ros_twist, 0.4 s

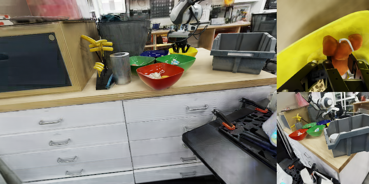R 688 -99 45, 1 1 -100, 88 47 1, 32. Camera -96 574 309, 82 -33 -48, -41 -91 -8

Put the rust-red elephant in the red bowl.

twist: {linear: {x: 0.004, y: -0.008, z: 0.154}, angular: {x: 0.00, y: 0.00, z: 0.00}}
gripper: {position: 0.000}
